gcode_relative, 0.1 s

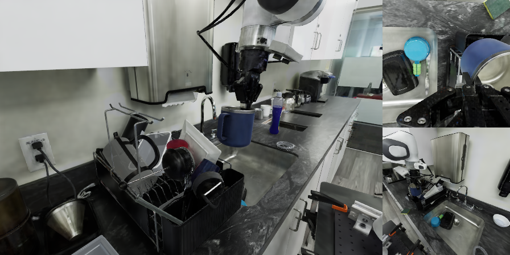R 417 45 327, 2 16 -99, 15 98 16, 5. Camera 241 564 472, 54 -77 -34, -82 -57 -1

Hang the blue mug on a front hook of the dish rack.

G91 G1 X3.2 Y14.6 Z2.9 A0.3 B0.1 C0.2 S0.0
